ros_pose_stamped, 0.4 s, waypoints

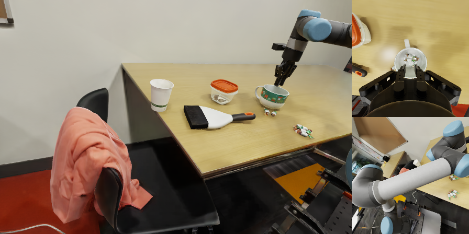R 561 -476 130, 0 -1 -100, -12 -99 1, 27. Camera 191 536 421, 60 -61 -51, -63 -76 16
pose: {position: {x: 0.5610, y: -0.4765, z: 0.1301}, orientation: {x: 0.998, y: -0.061, z: 0.002, w: 0.003}}
gripper: {position: 0.0270}

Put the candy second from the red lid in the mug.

pose: {position: {x: 0.5172, y: -0.4144, z: 0.1213}, orientation: {x: 0.962, y: -0.265, z: 0.058, w: 0.043}}
